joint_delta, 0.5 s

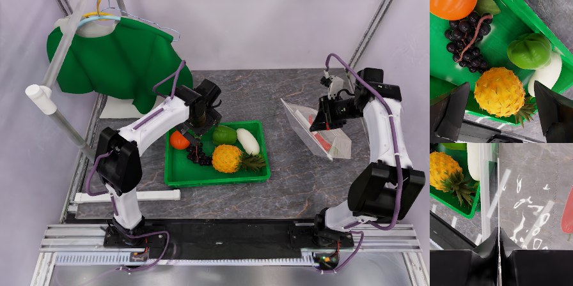R joints -13 86 82 -69 -38 -25, 299 -277 214, 37 55 -75, 41 -82 -40, 1. L joints -36 106 92 -62 -13 -81, 325 71 138, 32 4 -95, 70 -69 20, 83. Camera -178 10 942, 50 3 -87, 1 -100 -3

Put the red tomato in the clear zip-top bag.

R500499500500500500499 L558501460488342570501
